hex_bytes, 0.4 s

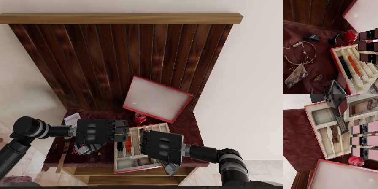R 84 675 253, -45 84 -30, -41 10 91, 63, tips -27 91 162, -20 155 180, -25 178 157, -23 197 129. L -166 676 320, 51 73 -46, -72 7 -69, 88, tips -27 -96 159, 5 -185 190, -4 -211 168, -5 -228 137. Base. Camera 741, 0 73 69, 100 0 0

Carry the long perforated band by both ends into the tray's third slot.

7DE6E3837A007413CA8188008008007CA7B97C17C57B07BF7CA7B27C6800800800800800800493800800800800800800800800800800800800800800800
